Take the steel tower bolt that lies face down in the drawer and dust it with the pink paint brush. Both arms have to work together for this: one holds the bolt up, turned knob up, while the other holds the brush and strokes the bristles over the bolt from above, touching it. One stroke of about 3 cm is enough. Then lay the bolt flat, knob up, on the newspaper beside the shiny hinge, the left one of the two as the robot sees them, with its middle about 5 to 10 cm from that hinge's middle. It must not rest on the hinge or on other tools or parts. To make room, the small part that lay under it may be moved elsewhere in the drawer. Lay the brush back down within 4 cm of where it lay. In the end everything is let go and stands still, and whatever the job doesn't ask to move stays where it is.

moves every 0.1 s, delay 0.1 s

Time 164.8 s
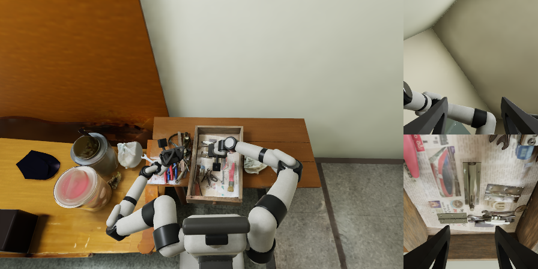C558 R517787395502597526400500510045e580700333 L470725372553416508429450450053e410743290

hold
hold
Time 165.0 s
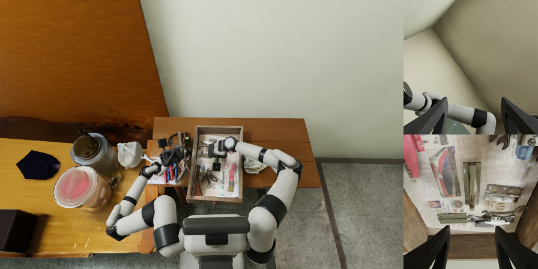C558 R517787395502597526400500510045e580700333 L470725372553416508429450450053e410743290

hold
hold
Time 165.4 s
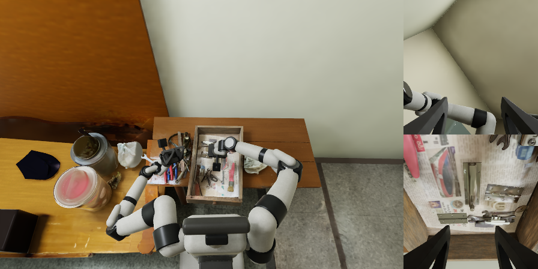C558 R517787395502597526400500510045e580700333 L470725372553416508429450450053e410743290

hold
hold
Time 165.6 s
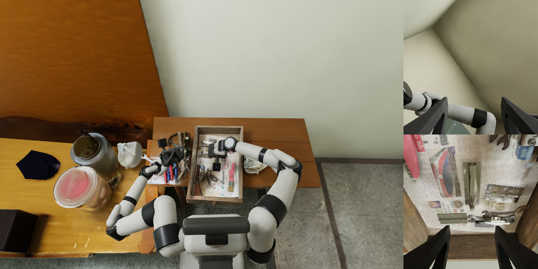C558 R517787395502597526400500510045e580700333 L470725372553416508429450450053e410743290

hold
hold
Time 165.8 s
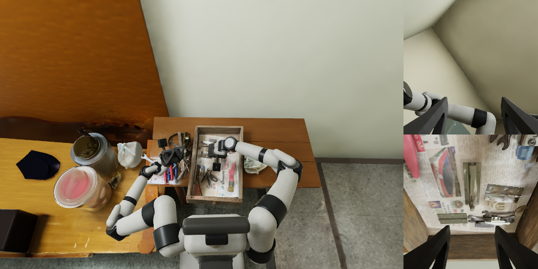C558 R517787395502597526400500510045e580700333 L470725372553416508429450450053e410743290

done
